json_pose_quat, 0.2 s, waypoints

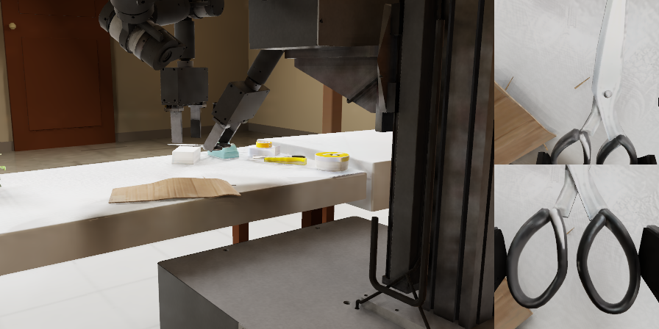R 385 29 88, 46 29 -84, 54 -84 1, 67. L 437 82 104, 0 0 -100, 57 -82 0, 86. Camera -644 644 265, 81 -55 -19, -56 -83 0
{"right": {"position": [0.385, 0.029, 0.088], "rotation": [0.078, -0.918, -0.273, -0.276], "gripper": 0.067}, "left": {"position": [0.437, 0.082, 0.104], "rotation": [0.002, -0.954, -0.300, 0.000], "gripper": 0.086}}

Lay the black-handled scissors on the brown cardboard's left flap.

{"right": {"position": [0.386, 0.034, 0.088], "rotation": [0.078, -0.918, -0.273, -0.277], "gripper": 0.060}, "left": {"rotation": [0.002, -0.954, -0.300, -0.003]}}
